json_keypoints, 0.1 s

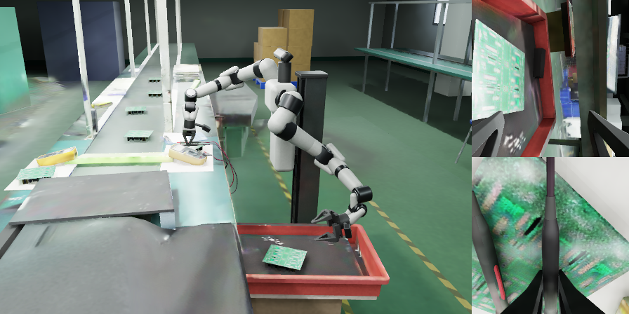R 440 -213 45, 9 0 -100, -2 100 0, 12. L -64 482 -96, 96 18 -21, 23 -12 97, 72. Camera 367 1867 725, -8 -94 -34, -100 8 0
{"right": {"points": [428.8, -213.5, 164.6, 439.8, -229.4, 45.1, 439.2, -197.4, 45.1]}, "left": {"points": [-179.1, 459.8, -70.9, -53.1, 476.1, -50.9, -74.4, 487.4, -140.2]}}

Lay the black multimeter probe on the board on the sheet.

{"right": {"points": [428.9, -213.4, 164.7, 439.8, -224.4, 45.2, 439.3, -201.7, 45.2]}, "left": {"points": [-179.0, 460.0, -70.9, -52.8, 476.1, -50.3, -74.3, 487.6, -140.8]}}
